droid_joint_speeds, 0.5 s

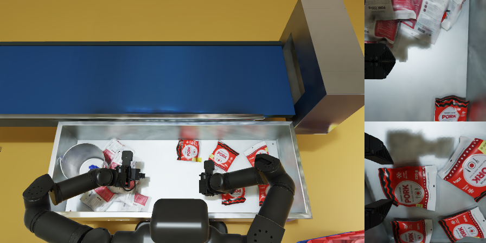R joints -70 -35 127 -106 -141 -5 -76, 267 -235 97, -2 -44 -90, -2 -90 44, 74. L joints 114 111 75 -114 120 22 39, 343 213 142, 17 -18 -97, -6 -98 17, 0. Camera 24 -20 1510, 43 1 -90, 0 -100 -1

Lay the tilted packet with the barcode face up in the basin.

[-0.46, -0.37, -0.12, -0.64, -0.26, 0.08, -0.07, 0.31, 0.00, 0.00, 0.00, 0.00, 0.00, 0.00, 0.00, 1.00]
